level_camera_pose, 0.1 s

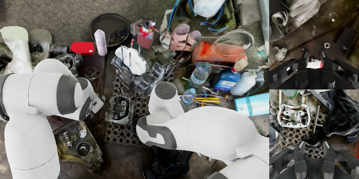R 115 976 275, 1 100 -1, 12 -1 -99, 48. L -212 1163 383, 0 100 0, -63 0 -78, 31. Camera 1182, 2 92 40, 100 -2 0
R529744319501600499512499401048 L447791346500600500437500422031

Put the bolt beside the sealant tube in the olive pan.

L446791346500600500437500422031
